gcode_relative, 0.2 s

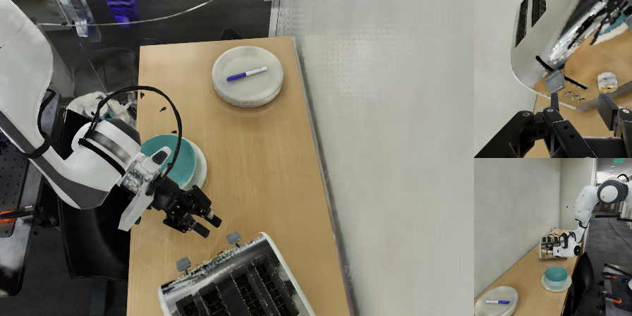R 652 -194 130, 75 -52 -40, -57 -21 -80, 49. Camera 701 -424 926, 3 45 -89, 100 -6 0

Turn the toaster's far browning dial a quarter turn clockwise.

G91 G1 X-0.1 Y0.0 Z0.4 A0.0 B0.2 C0.0 S49.0
